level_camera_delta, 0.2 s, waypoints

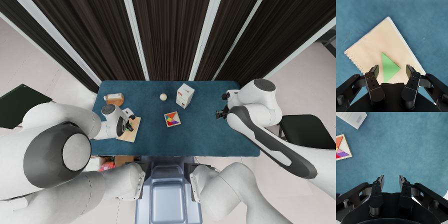R 346 635 243, 0 100 0, 100 0 3, 36. L -311 831 238, -1 100 0, 72 0 -70, 63. Camera 879, 0 92 40, 100 0 0

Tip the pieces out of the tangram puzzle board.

R500500501500500500501 L567470509505533519495
